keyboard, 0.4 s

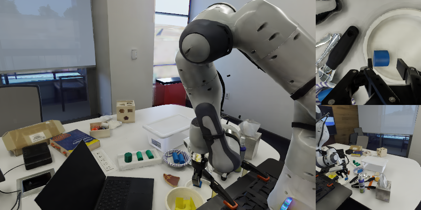R 207 618 721, 14 96 24, -39 28 -88, 49. Camera 664, 1 34 94, 100 -3 0

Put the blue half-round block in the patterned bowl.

> d1 f9 w2
